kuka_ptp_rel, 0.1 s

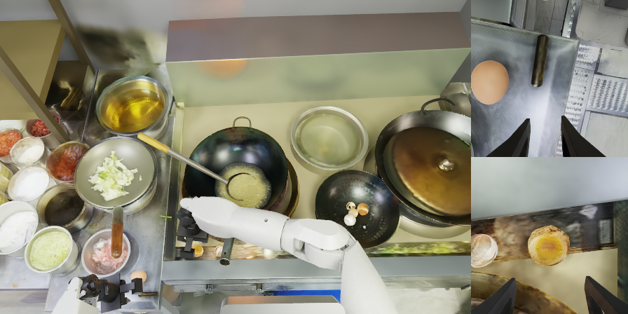R joints -62 0 94 65 19 15 78, 482 228 66, -16 0 -99, 12 99 -2, 59. L joints -41 48 22 -118 -21 15 79, 286 436 108, 5 -27 -96, -98 -18 0, 28. Camera 73 54 1372, 50 2 -87, 0 -100 -2

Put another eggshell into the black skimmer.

R: PTP_REL {A1 -0.12, A2 0.06, A3 -0.07, A4 -0.23, A5 -0.12, A6 0.18, A7 0.01}
R: GRIP(60.0)
L: GRIP(27.9)
